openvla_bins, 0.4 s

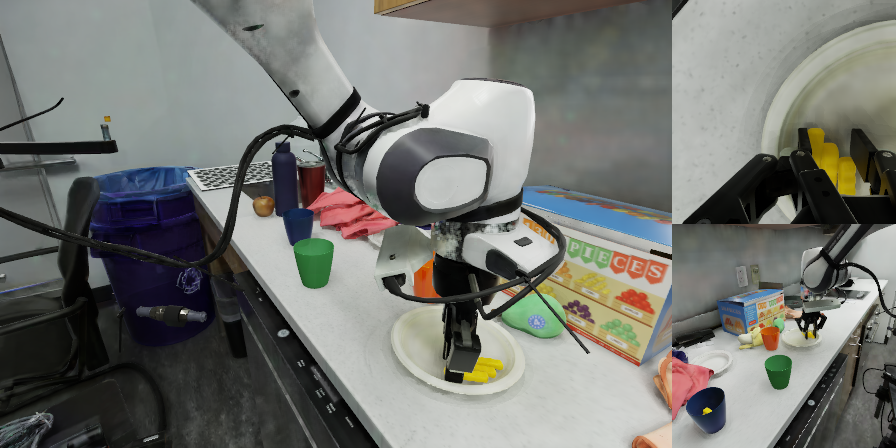R 156 186 454, 2 93 38, 22 -37 90, 35. Camera 357, -1 -93 -37

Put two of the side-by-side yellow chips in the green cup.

128 129 129 128 128 128 0
